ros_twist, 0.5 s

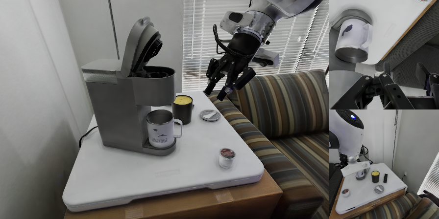R 558 90 223, 11 61 -78, -98 20 2, 45. Camera 325 479 434, 65 -57 -51, -67 -74 -4

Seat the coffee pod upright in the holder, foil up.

twist: {linear: {x: -0.050, y: -0.030, z: -0.102}, angular: {x: 0.02, y: -0.01, z: 0.17}}
gripper: {position: 0.060}
